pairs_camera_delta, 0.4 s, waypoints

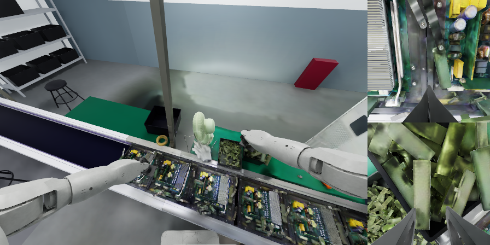R 486 191 954, 45 49 75, 61 44 -66, 39. L -227 341 888, 5 52 85, 95 23 -19, 0. Base. Camera 968, 0 -66 -75

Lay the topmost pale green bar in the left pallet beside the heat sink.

R: position x=+0 y=-11 z=+8 rotation rx=-0.7 ry=+0.3 rz=+0.2 grip=-6 | L: position x=+0 y=+0 z=+0 | base forward=+0 left=+0 turn_left=+0.0
